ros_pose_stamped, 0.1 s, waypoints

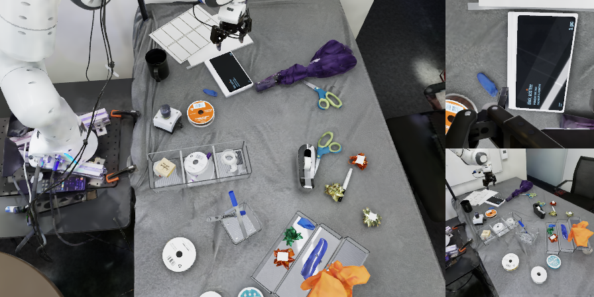R 541 326 150, -7 -3 -100, 91 40 -7, 88. Camera 453 -558 1071, 3 45 -89, 100 -7 0
pose: {position: {x: 0.5406, y: 0.3255, z: 0.1499}, orientation: {x: -0.546, y: -0.837, z: 0.029, w: 0.020}}
gripper: {position: 0.0884}

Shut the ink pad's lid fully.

pose: {position: {x: 0.5417, y: 0.3257, z: 0.1465}, orientation: {x: -0.547, y: -0.836, z: 0.032, w: 0.021}}
